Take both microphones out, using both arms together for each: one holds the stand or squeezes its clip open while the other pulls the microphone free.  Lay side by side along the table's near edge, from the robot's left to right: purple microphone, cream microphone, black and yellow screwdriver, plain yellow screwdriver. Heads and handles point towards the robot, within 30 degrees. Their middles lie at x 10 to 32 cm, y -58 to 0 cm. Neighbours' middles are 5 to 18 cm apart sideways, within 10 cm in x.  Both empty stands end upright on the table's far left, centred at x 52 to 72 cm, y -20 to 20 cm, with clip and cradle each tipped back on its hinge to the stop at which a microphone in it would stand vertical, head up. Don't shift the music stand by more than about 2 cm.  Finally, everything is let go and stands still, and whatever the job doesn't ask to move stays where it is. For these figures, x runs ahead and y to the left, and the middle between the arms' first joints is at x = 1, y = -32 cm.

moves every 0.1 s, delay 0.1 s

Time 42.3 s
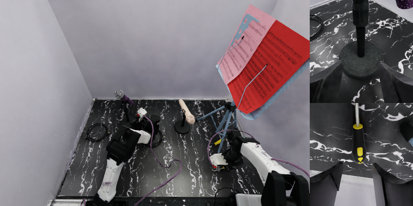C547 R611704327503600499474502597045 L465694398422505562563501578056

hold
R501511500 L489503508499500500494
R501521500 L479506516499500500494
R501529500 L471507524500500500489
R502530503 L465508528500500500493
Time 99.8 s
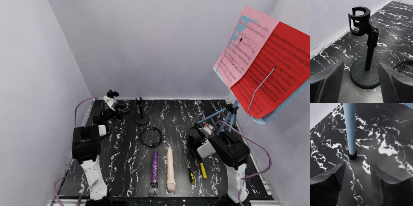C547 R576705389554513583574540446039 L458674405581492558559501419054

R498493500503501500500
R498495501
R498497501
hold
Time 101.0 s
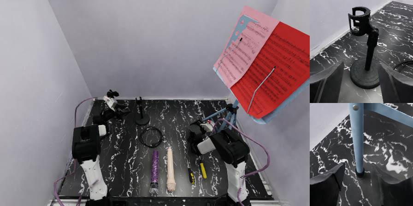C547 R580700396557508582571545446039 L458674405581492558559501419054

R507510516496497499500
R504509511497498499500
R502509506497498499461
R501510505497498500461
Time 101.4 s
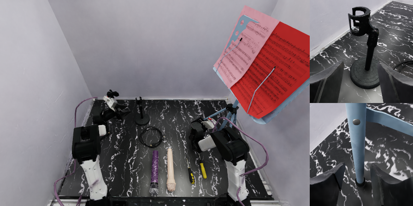C547 R582701400557509582572544446026 L458674405581492558559501419054

R501508505497498500474
R501507505498498500487
R501506505498498500487
R501506505498498500487
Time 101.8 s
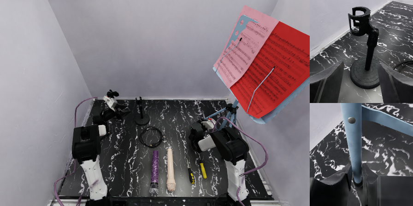C547 R582701400557509582571544445013 L458674405581492558559501419054

R500503507499498500490
R499500510500499501490
R499498513501500501490
R499496515502502502490
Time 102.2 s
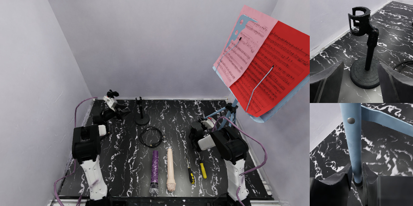C547 R582701402557509582571544445013 L458674405581492558559501419054

R499496511502501502490
R500497510502503502490
R501497509502503502490
R501497509502504502490
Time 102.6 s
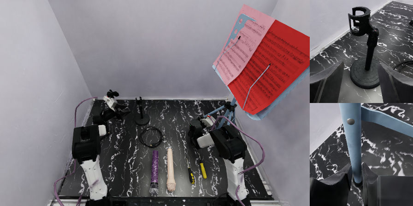C547 R582701406559509580570544444013 L458674405581492558559501419054

R501497508502504501490
R502497508502505501490
R502497506502504501490
R503497506502505502490
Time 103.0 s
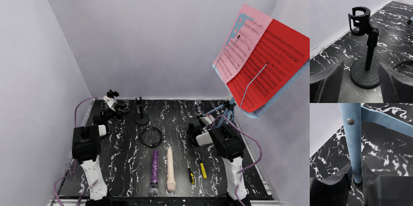C547 R582701409561509579568544442013 L458674405581492558559501419054

R503497506502505502490
R503497505502504502490
R503497503502504501490
R503498500502503501490
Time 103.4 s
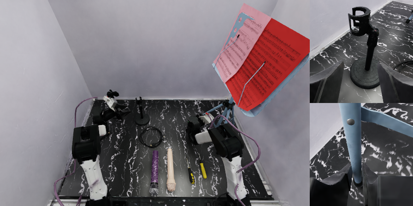C547 R582701410563509577567544440013 L458674405581492558559501419054

R503497500502502501490
R502497500502502501490
R502497500502502501490
R502498500502502501490
R502497500
R502498500
R502498500
R501498500
R501498500
R501498500
R501498499
R501498499
R503499497501502501490
R504499495501503501490
R506500493500504501490
R507501491500505500490
R509502489500506500490
R510502487499507500490
R510502487499507500490
R510502487499507500490
R510503487499507500490
R510503487499507500490
R510503488499507500490
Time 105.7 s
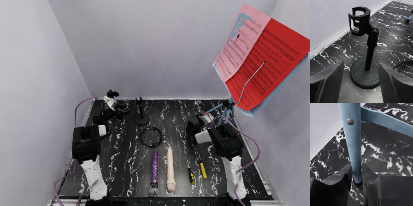C547 R582701410563509577567544440013 L458674405581492558559501419054

R510503488499507500490
R509502489499506499490
R507502492498504499490
R505503495498502498490
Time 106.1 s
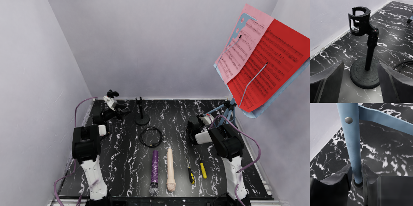C547 R584701408567509574563546438014 L458674405581492558559501419054

R502502498
R501502499
R501502499
R501502499
R501502499
R501502499
R501502499
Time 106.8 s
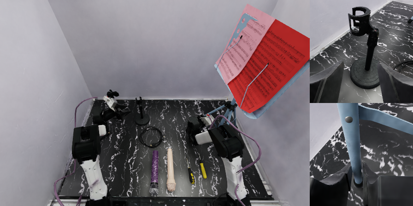C547 R584701407568509573563545437014 L458674405581492558559501419054

hold
hold
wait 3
R500502500499500499532
R499502500499500500532
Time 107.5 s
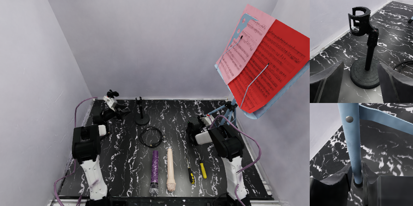C547 R585701407568509573562545436016 L458674405581492558559501419054

R499501500499499500529
R491497507501495501500
R478494499501494502500
R469492488501494502500
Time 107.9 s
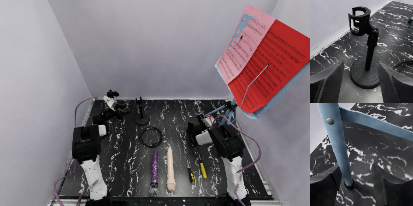C547 R588702405572509569560542432045 L458674405581492558559501419054

R461488477501495502500
R456484469501496502500
R465483476502497503500
R472479476503499504500
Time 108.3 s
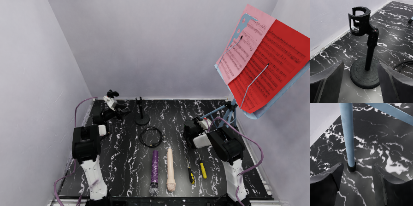C547 R579701398570510571563540433045 L458674405581492558559501419054

R476478473503501504500
R475477468502501503500
R475480473502500503500
R477483475502499502500
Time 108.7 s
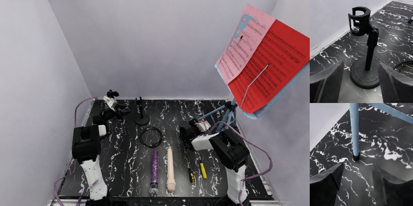C547 R572695390570510570561542433045 L458674405581492558559501419054

R483488477
R485489479501499501500
R486489481
R486489484502497502500
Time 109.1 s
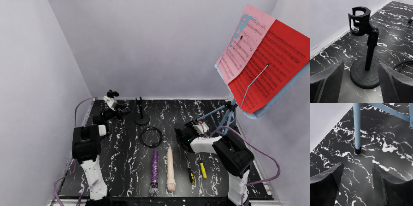C547 R568691384570510570561542433045 L458674405581492558559501419054

R488491487502498501500
R489492489502498501500
R489492490502498502500
R489491490502498502500
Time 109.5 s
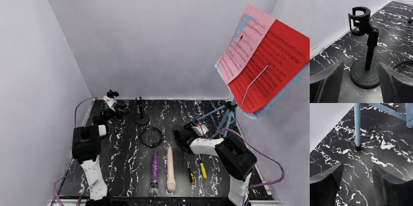C547 R566690381570510571562541433045 L458674405581492558559501419054

R489489491503498502500
R489489493503498502500
R490490496503498503500
R492492497503498503500
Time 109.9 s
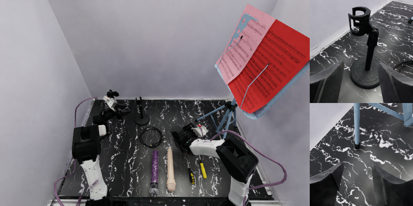C547 R565689378570509571563540433045 L458674405581492558559501419054

R492492499503499503500
R492491499504498503500
R492492499503498503500
R492491500504498503500
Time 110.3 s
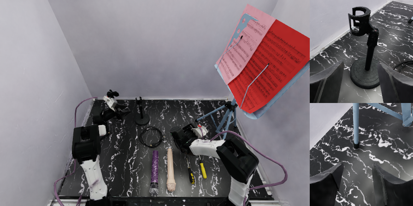C547 R565689378569509571563541434045 L458674405581492558559501419054

R495494500502499502500
R497498501
hold
hold
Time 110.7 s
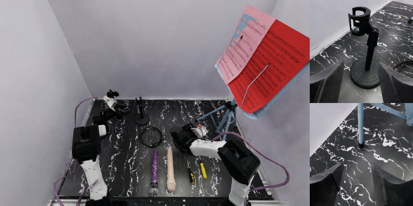C547 R563687378568509572563544436045 L458674405581492558559501419054

hold
hold
hold
hold
